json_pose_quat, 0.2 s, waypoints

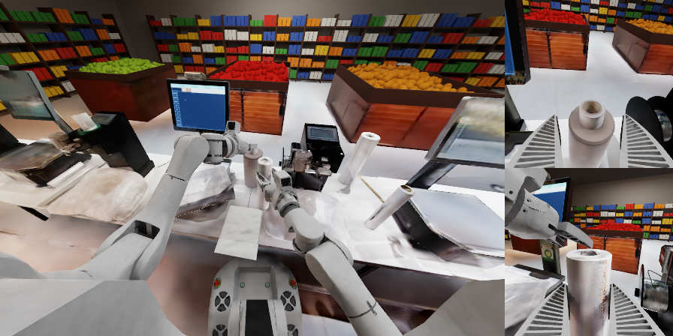R 396 -36 313, 94 25 -21, 26 -97 1, 62. L 564 51 344, 81 -28 -51, -26 -96 10, 95. Base. Camera -98 26 775, 75 -1 -66, 0 -100 1
{"right": {"position": [0.396, -0.036, 0.313], "rotation": [0.077, -0.772, -0.104, -0.623], "gripper": 0.062}, "left": {"position": [0.564, 0.051, 0.344], "rotation": [0.111, 0.865, -0.090, 0.481], "gripper": 0.095}, "base": [0.000, 0.000, 0.000]}

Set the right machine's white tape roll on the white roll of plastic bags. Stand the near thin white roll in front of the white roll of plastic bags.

{"right": {"position": [0.416, -0.016, 0.302], "rotation": [0.089, -0.772, -0.116, -0.619], "gripper": 0.022}, "left": {"position": [0.556, 0.076, 0.346], "rotation": [0.108, 0.852, -0.095, 0.503], "gripper": 0.096}}
